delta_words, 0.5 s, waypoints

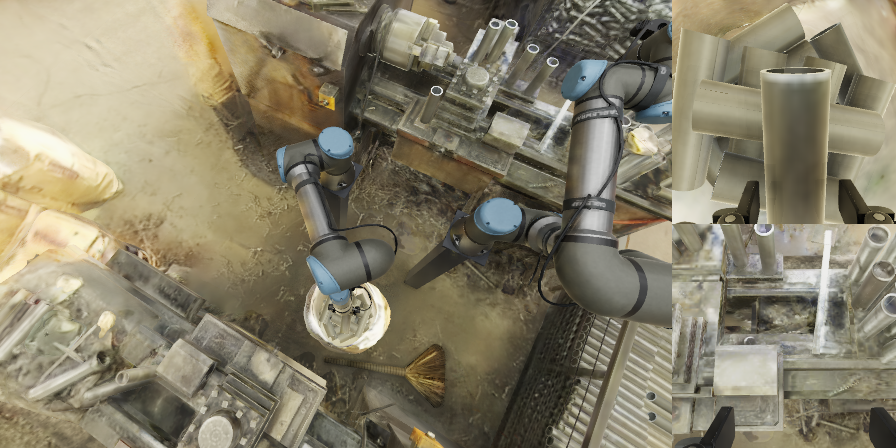R 720 674 645, 23 89 41, 88 -1 -48, 88. L 46 1458 104, 13 98 -15, 98 -14 -10, 55. Camera 2007, 0 94 34, 100 0 0

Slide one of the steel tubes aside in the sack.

L right 3 down 21 near 2 tipaway 0 close 1
